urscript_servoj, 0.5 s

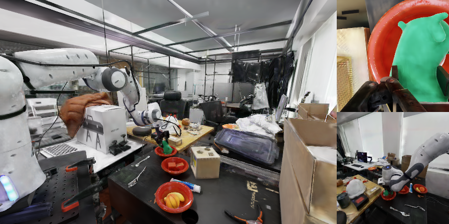R joints 22 75 0 -64 -23 147 -61, 722 257 89, 23 -15 -96, -96 -18 -21, 51. Camera 179 -564 558, 56 80 -20, 82 -57 0
servoj([0.3754, 1.3078, -0.0028, -1.1201, -0.3984, 2.5598, -1.0652])
rq_move(105)

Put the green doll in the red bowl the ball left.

servoj([0.3754, 1.3078, -0.0028, -1.1201, -0.3984, 2.5550, -1.0652])
rq_move(30)
